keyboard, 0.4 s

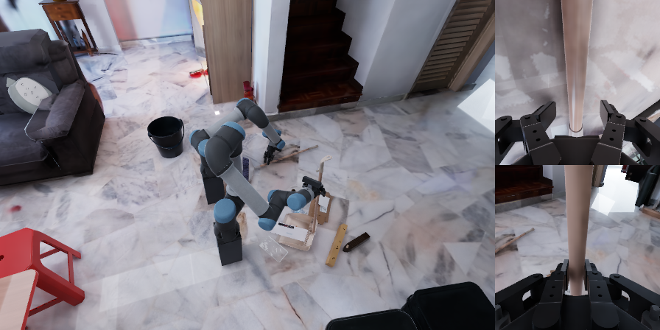R 390 1082 866, 59 43 68, 79 -13 -60, 17. L 170 1625 1568, -32 75 -58, 39 -45 -80, 55. Camera 1653, 0 73 69, 100 0 0

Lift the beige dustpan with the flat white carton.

R> x17 L> r6
